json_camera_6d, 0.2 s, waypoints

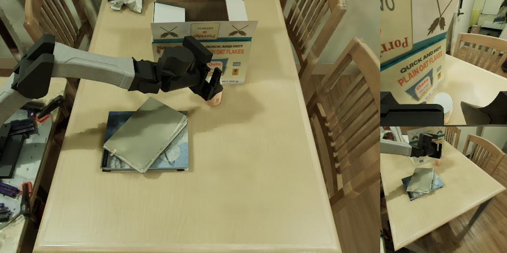R 65 -134 983, 76 -25 60, 60 65 -47, 74. Camera 825, 0 -57 -82
{"arm": {"position": [0.065, -0.134, 0.983], "rotation": [0.273, -0.716, -0.642, 0.596, 0.650, -0.472], "gripper": 0.074}}

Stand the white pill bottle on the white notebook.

{"arm": {"position": [0.071, -0.115, 1.019], "rotation": [0.331, -0.708, -0.624, 0.581, 0.674, -0.456], "gripper": 0.074}}
